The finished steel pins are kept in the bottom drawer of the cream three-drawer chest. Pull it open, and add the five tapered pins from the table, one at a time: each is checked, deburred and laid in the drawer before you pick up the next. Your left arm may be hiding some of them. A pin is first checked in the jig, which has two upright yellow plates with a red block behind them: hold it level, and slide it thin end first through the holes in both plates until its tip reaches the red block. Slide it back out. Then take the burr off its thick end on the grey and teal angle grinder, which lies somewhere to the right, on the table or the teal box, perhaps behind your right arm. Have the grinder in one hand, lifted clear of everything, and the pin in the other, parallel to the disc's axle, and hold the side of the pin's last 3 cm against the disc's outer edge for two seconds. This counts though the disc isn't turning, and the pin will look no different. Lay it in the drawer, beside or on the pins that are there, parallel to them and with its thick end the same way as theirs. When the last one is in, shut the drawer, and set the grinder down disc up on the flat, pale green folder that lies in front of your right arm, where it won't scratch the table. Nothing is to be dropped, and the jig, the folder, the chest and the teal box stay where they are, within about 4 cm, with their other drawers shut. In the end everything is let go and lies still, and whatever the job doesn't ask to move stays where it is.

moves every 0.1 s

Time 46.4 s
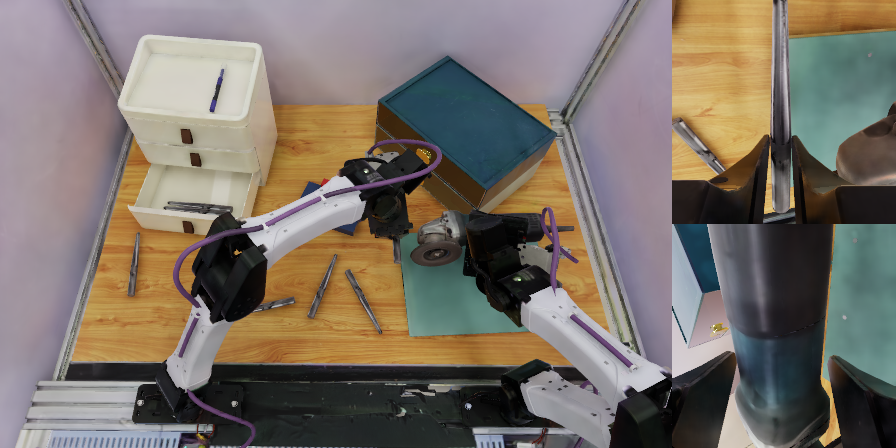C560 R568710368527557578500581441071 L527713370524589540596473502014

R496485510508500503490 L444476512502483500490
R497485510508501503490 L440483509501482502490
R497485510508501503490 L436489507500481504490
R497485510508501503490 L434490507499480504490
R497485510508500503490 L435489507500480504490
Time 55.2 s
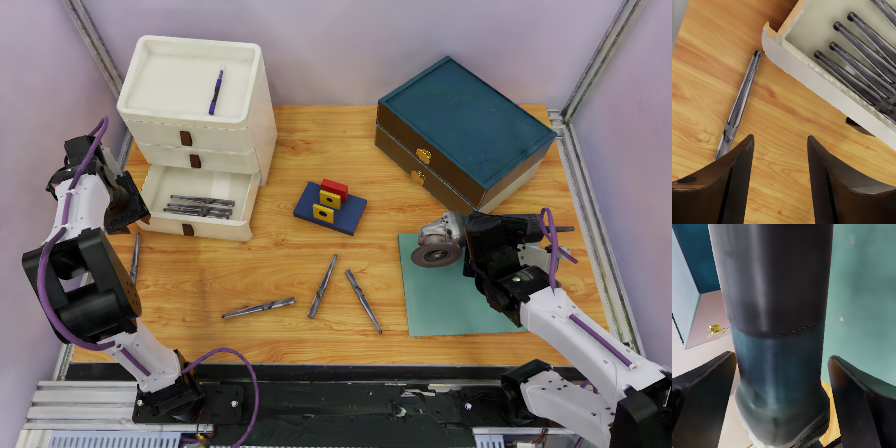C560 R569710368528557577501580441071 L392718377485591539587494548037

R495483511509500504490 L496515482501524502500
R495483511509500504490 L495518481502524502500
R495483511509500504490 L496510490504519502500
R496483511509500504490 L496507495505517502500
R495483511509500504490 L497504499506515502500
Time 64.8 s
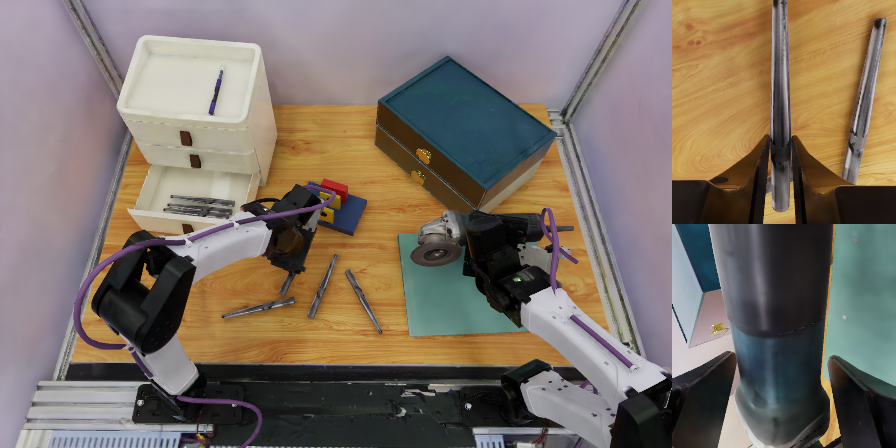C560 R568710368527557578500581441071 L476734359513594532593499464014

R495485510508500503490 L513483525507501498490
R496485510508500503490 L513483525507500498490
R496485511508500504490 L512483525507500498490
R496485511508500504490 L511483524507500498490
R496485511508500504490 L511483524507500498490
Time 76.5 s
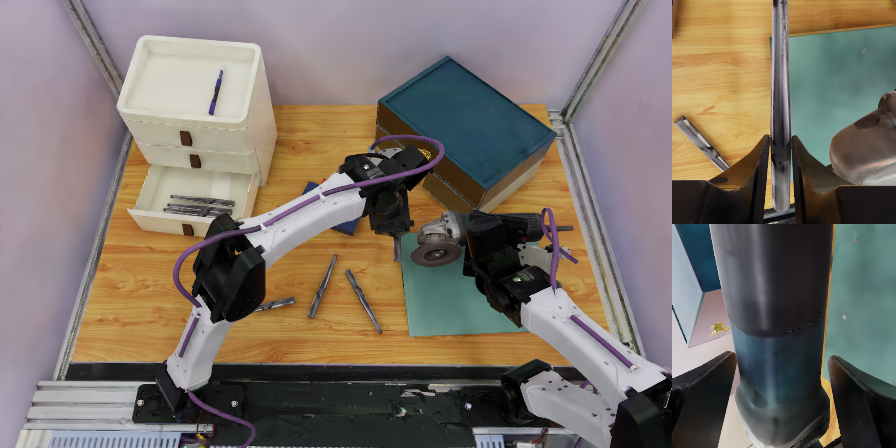C560 R568710368527557578500581441071 L528712369523589539597476497014

R496485510508500504490 L498501499
R496485510508500503490
R495485510508500503490
R495485510508500504490
R496485510508500504490
R496486511508500504490
R495486510508500503490
R495485510508500503490
R495486510508500503490
R496485511508500504490
R496485511508500504490 L505499501
R496486510508500503490 L509498501
R495486510508500503490 L509499501
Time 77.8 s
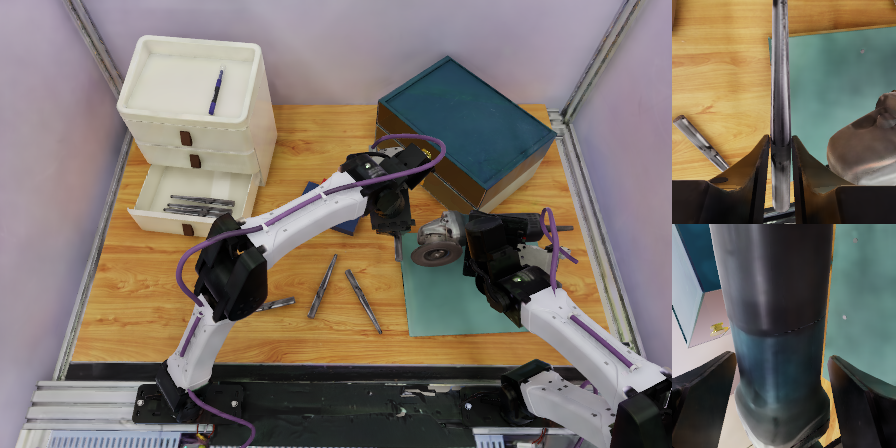C560 R568710368527557578500581441071 L530711370524589539597475498014

R495486510508500503490 L508501499
R496485511508500504490 L506504495500500502490
R496485511508500504490 L507504495
R496485511508500503490 L508503495
R495485510508500503490 L509503495
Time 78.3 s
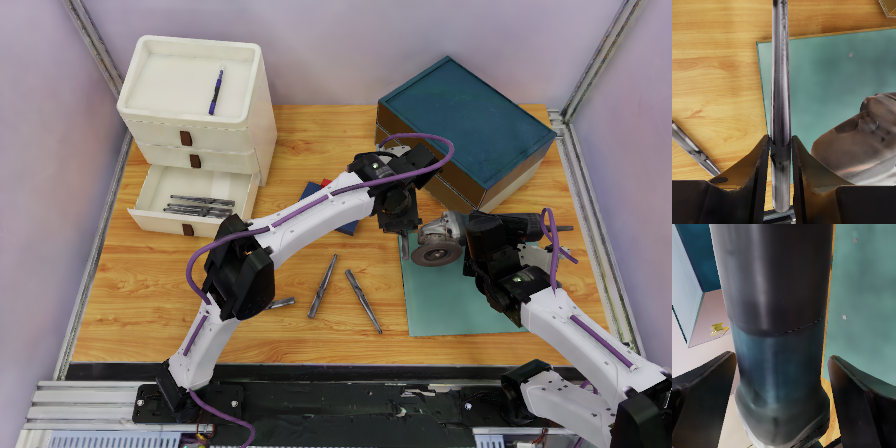C560 R568710368527557578500581441071 L532711370524589540597475497014

R495486510508500503490 L506503496
R496485510508500504490 L503504496
R496486511508500504490 L502503496
R495486510508500504490 L502502496
R494486510508499504490 L502501496
R495486510508499504490 L502501496
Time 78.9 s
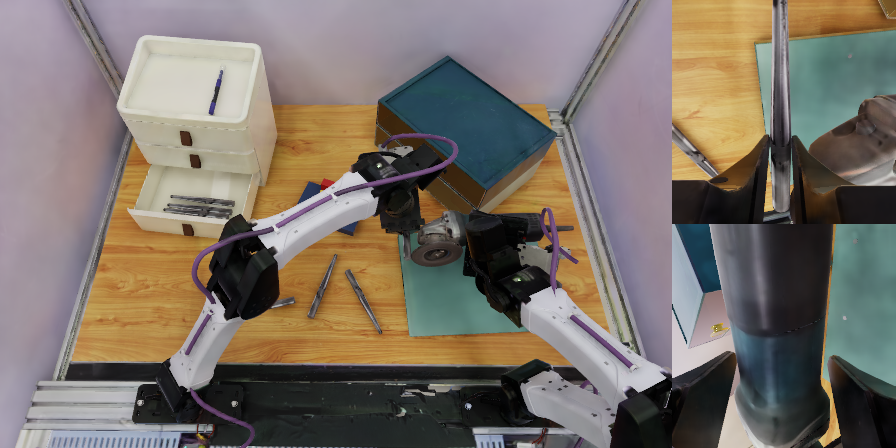C560 R568710368527556578500581441071 L533711370523589540597476498014

R495485510508500504490 L502501496
R494486510508499504490 L502501497
R495486510508499504490 L502501498
R495486510508500504490 L502500499
R494486510508499504490
R494486510508499504490
R494486510508499504490
R494485510508499504490
R494486510508499504490
R494485510508499504490
R494486510508499504490
R494485510508499504490
R494486510508500504490
R494485510508500503490
R495485510508500503490
R496485511508500504490
R496485511508500503490
R496485510508500503490
R495485510508500503490
R495485511508500503490
R496485511508500503490
R496485511508500503490
R496485511508500503490
R495485510508500503490
R496485510508500504490
R496485511508500503490
R496485510508500503490
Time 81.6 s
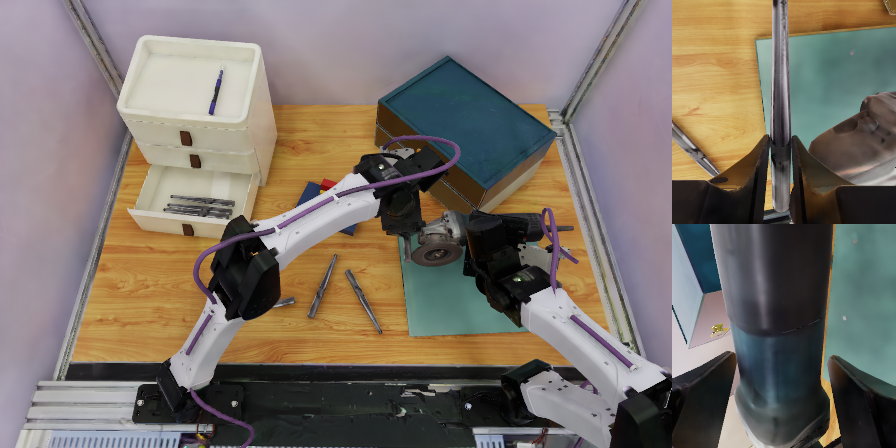C560 R569710368527557578500581441071 L533711369522589539597477498014

R495485510508500504490
R496485510508500504490
R496485511508500503490
R495485510508500503490
R495485510508500503490
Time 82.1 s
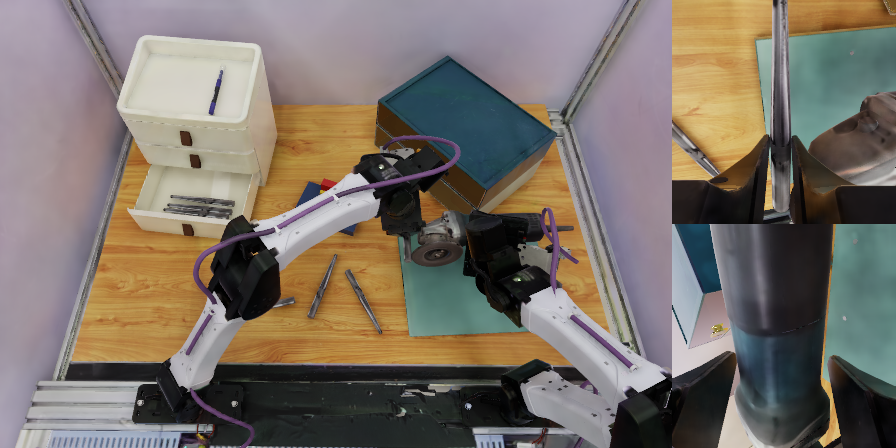C560 R569710368527557578500581441071 L533711369522589539597477498014

R496486510508500504490
R496485511508500504490
R496485511508500503490
R495485510508500503490
R495486510508500503490
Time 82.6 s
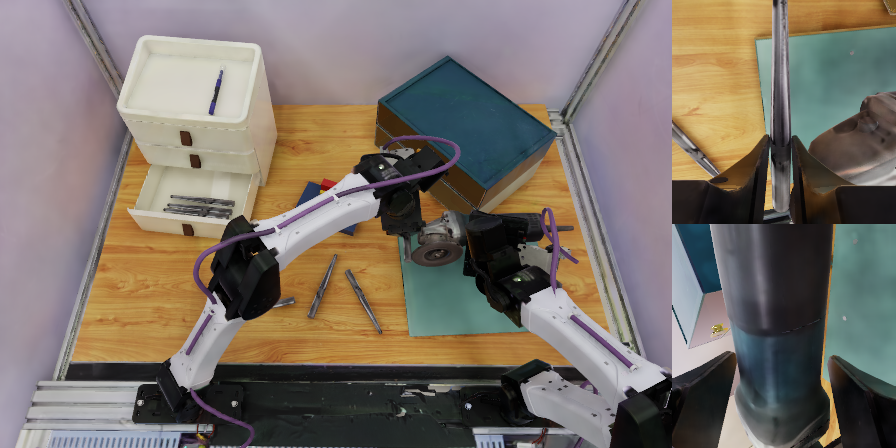C560 R569710368527557578500581441071 L533711369522589539597477498014

R496486510508500504490
R496486510508500504490
R496485511508500504490
R495486510508500503490
R495485510508500503490
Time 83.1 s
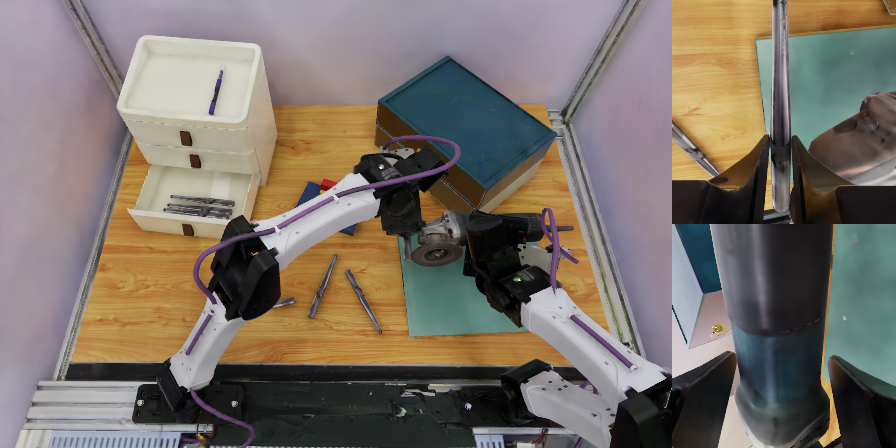C560 R569710368527557578500581441071 L533711369522589539597477498014

R495485510508500503490
R496486511508500503490
R496485511508500504490
R496486510508500504490
R495485510508500503490
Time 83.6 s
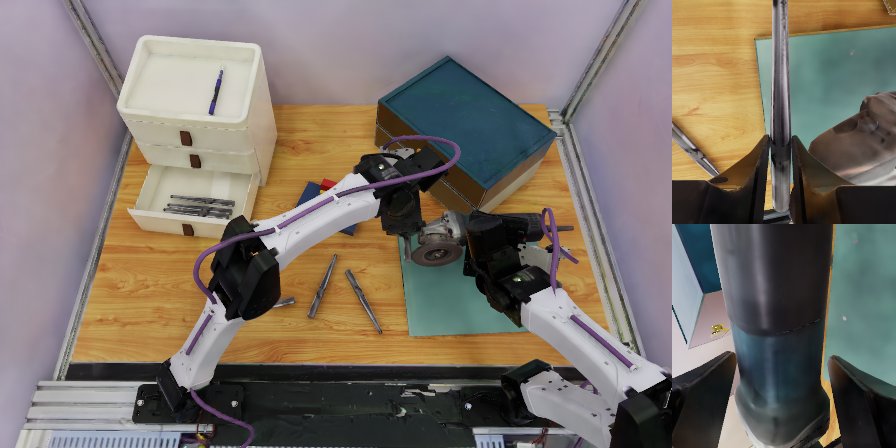C560 R569710368527557578500581441071 L533711369522589539597477498014

R495485510508500503490
R495486510508500503490 L492500501
R496485510508500504490 L485500501
R496485510508500504490 L470497503501496499490
R495485511508500503490 L454491504501491499490
R496485510508500503490 L449482505502489498490
R496485510508500503490 L446473510504485497490
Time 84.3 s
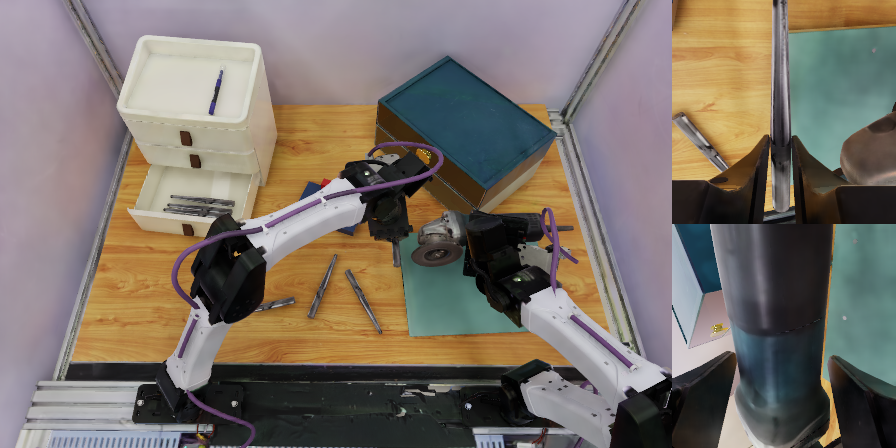C560 R569710368527557578500581441071 L527713368523589540597475502014

R496485510508500503490 L445474512504483497490
R496485511508500503490 L443482509503482499490
R496485511508500503490 L439487508502480501490
R496485510508500503490 L436489507502479502490
R496485510508500503490 L437488507503479502490
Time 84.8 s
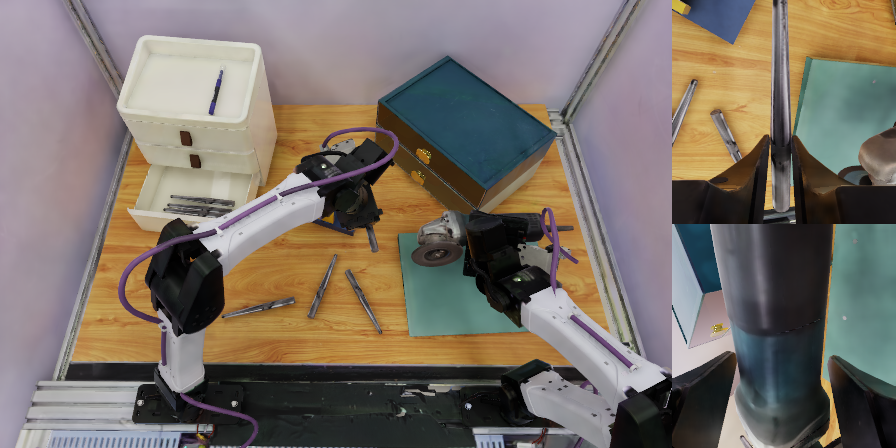C560 R569710368527557578500581441071 L512706372520586547593468520014

R496485511508500503490 L436488507503478502490
R496485511508500503490 L435487506503478502490
R496485510508500503490 L437490505502479502490
R496485510508500503490 L435493505502479502490
R496485510508500503490 L434496505501478502490
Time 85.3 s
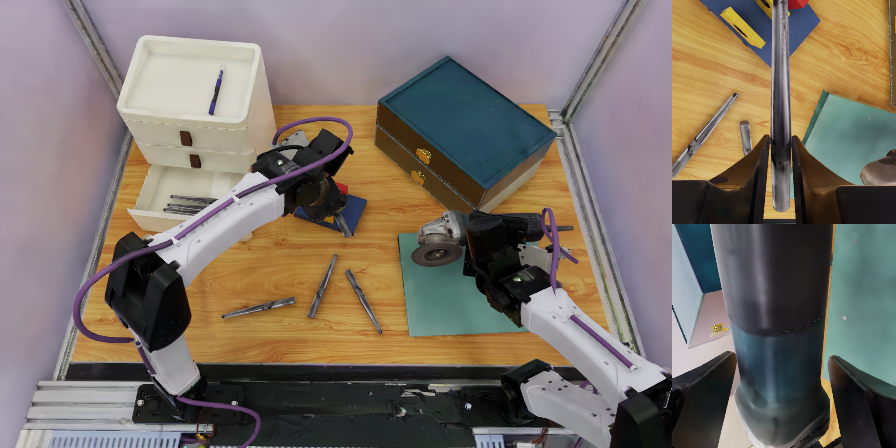C560 R569710368527557578500581441071 L495700375512583554584463539014

R496485510508500503490 L436498505501479503490
R496485511508500503490 L436501506501479503490
R496485510508500504490 L436504506501479503490
R496485511508500504490 L437507505500479503490
R495485510508500504490 L437508507500479502490
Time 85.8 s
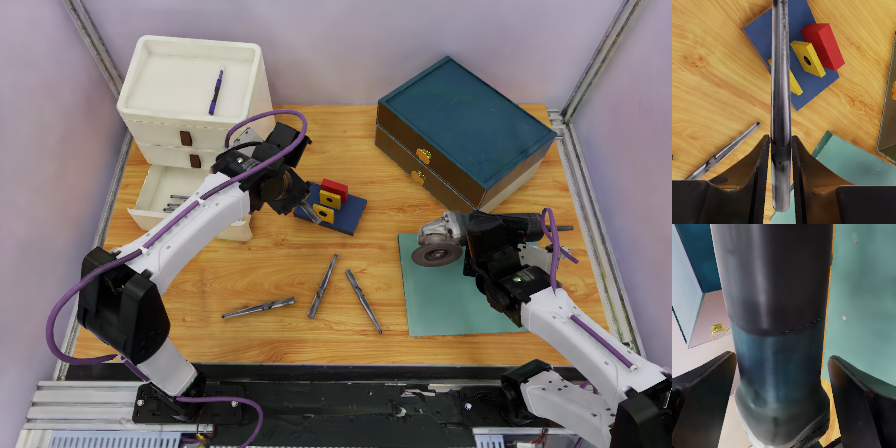C560 R569710368527557578500581441071 L477698380502581558572459556014

R495485510508500504490 L438510508501479502490
R495485510508500504490 L439512508501480502490
R496485511508500504490 L440514509501480502490
R495485510508500504490 L442515510501480502490
R495485510508500504490 L442517510501480502490
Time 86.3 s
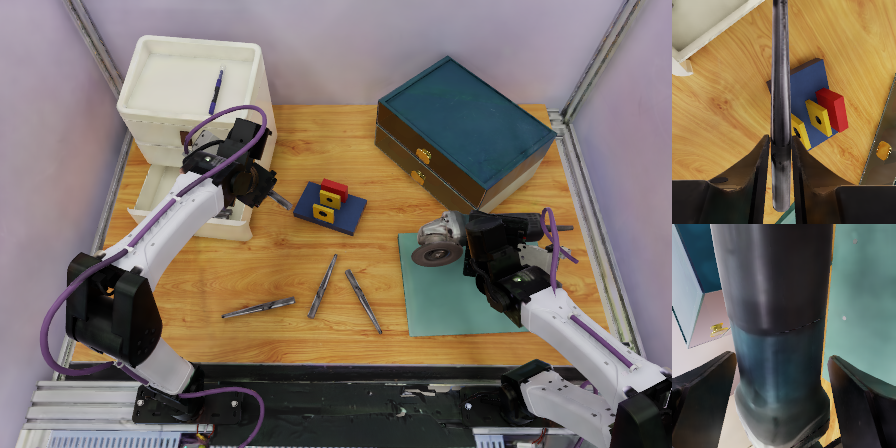C560 R569710368527557578500581441071 L460701387491580559556455569014

R495485510508500504490 L455514504500484502490
R495485510508500504490 L455516504500485502490
R495485510508500504490 L454517505499484502490
R495486510508500504490 L448522508499482502490
R496486510508500504490 L454521503498485502490
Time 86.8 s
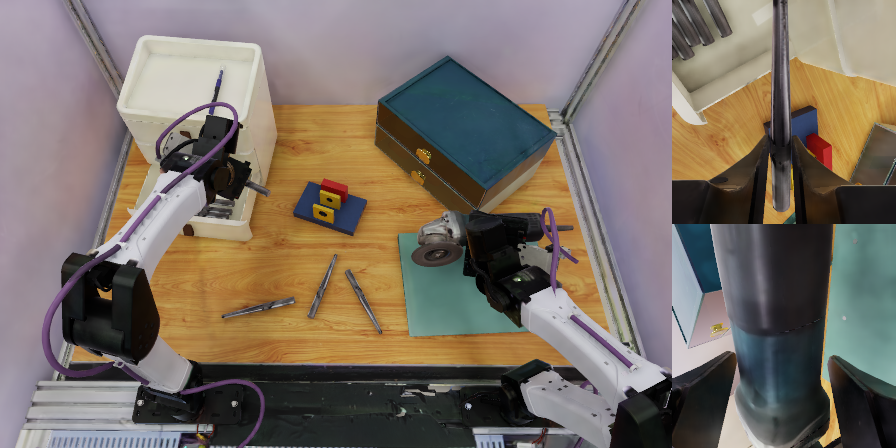C560 R569710368527557578500581441071 L449702392484578561543450575014

R495486510508500504490 L454526504497484502490
R495485510508500504490 L454530504496484502490
R495486510508500503490 L450532507496482502490
R496485510508500503490 L457529502495485502490
R496486510508500503490 L455530502495484502490
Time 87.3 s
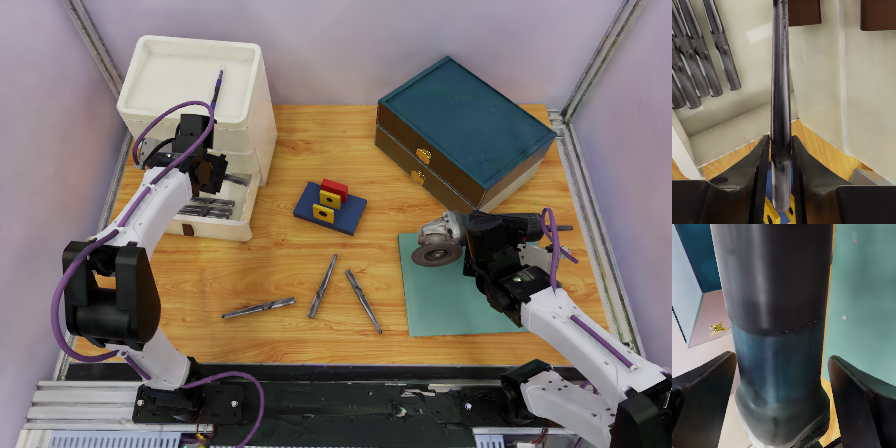C560 R568710368527557578500581441071 L434707399475577559527447580014

R496485511508500503490 L455529503496484501490
R496485510508500503490 L453531506497483501490
R496485510508500503490 L460540508496485501490
R496485510508500503490 L468545509497488502490
R496485511508500503490 L479540506497492503490
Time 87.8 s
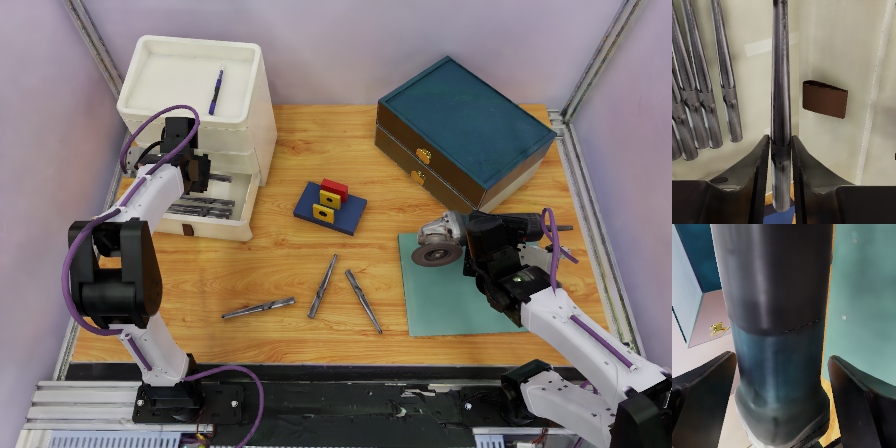C560 R568710368527557578500581441071 L423716406469577555514446583014

R496486510508500503490 L485541503497494503490
R496485510508500503490 L487540499496495503490
R496485510508500503490 L487540496496495503490
R496485511508500503490 L487536492494496504490
R496485511508500503490 L487533489494496504490
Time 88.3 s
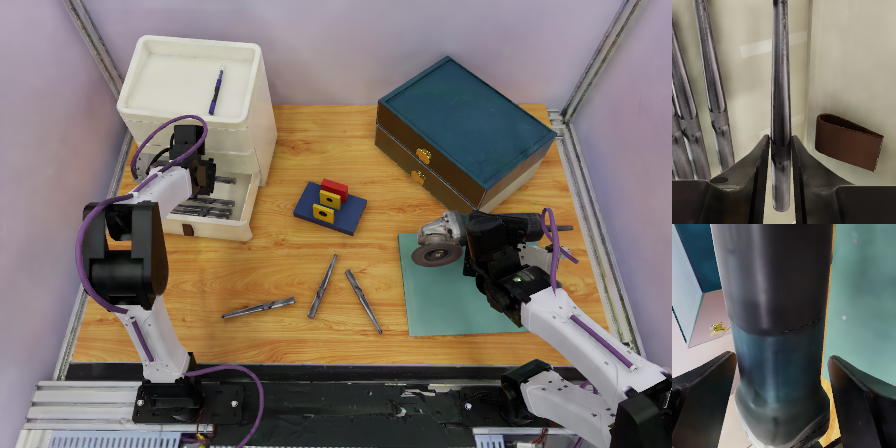C560 R568710368527557578500581441071 L423726410469577556512445583014

R496486510508500503490 L488529489495496504490
R495485510508500503490 L488528488495496504490
R496486510508500503490 L488529486494497504490
R496485511508500504490 L488529485493497504490
R496485511508500503490 L488527485493497504490
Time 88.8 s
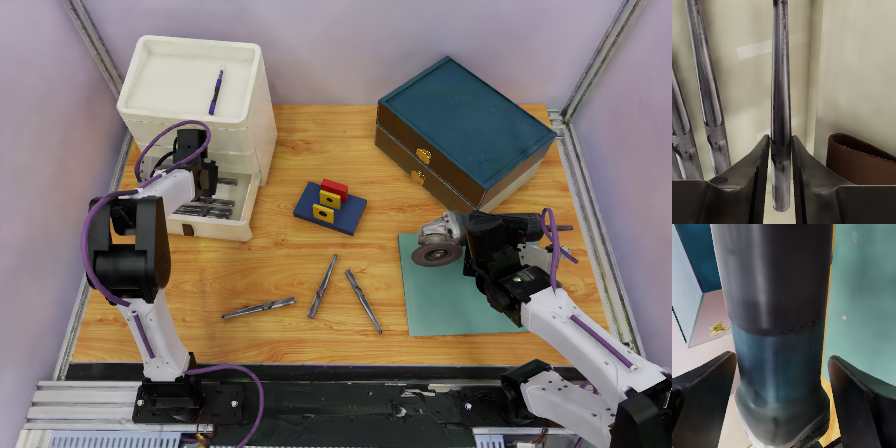C560 R568710368527557578500581441071 L423729412468576557512444582014

R496485510508500503490 L488527485493497504490
R495486510508500503490 L489527484493497504490
R496485510508500504490 L489525483493497504490
R496485511508500504490 L488522482493497504490
R496485511508500503490 L488520481493497504490
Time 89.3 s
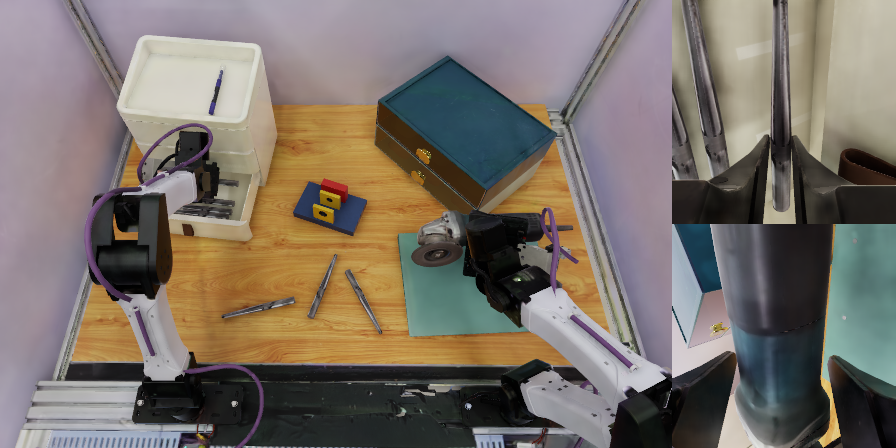C560 R568710368527557578500581441071 L423732413468576557512443581014

R495485510508500503490 L489519481493497504490
R495485510508500503490 L488519481492497504490
R496485510508500503490 L488519480492497504490
R496485511508500504490 L489517482492497504490
R496486511508500504490 L491513486494498503490
